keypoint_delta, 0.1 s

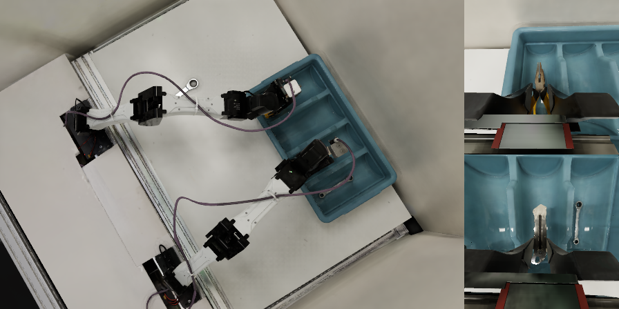R 278 1251 137, 59 75 30, 50 -5 -87, 31. L 188 1245 360, 77 42 48, 52 4 -85, 38. Camera 1340, 0 99 12, 100 0 0

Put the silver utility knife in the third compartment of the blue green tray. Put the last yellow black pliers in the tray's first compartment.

R513523502515492484485496537 L507508504488484530528488466
